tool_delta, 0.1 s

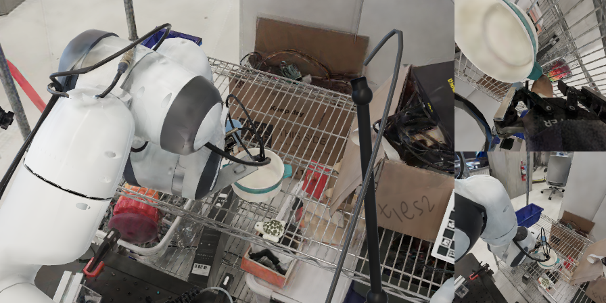R -48 1052 949, 4 88 47, -87 26 -41, 77. Camera 1079, 0 73 69, 100 1 0

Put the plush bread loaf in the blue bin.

R499498505500498496499
